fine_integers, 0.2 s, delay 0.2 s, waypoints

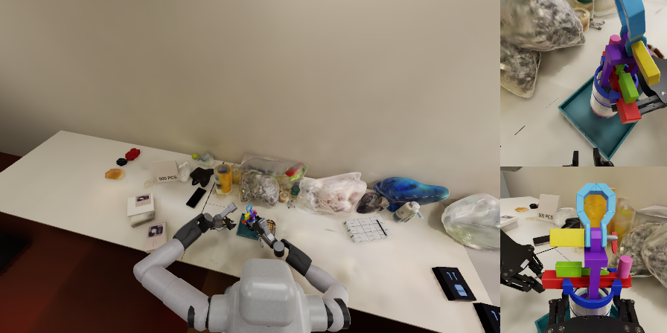R 489 49 134, 76 61 -22, 62 -78 -1, 62. L 476 160 102, 33 -52 -79, -84 -55 1, 21. Camera -42 72 1269, 65 -1 -76, 0 -100 2
48886,4880,13395,-20534,-7059,-16379,6177,47633,16022,10154,23808,-12812,8175,2131

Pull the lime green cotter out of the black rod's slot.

48850,4848,13303,-20503,-7059,-16348,5164,44857,10808,21354,23224,-11190,10777,2066
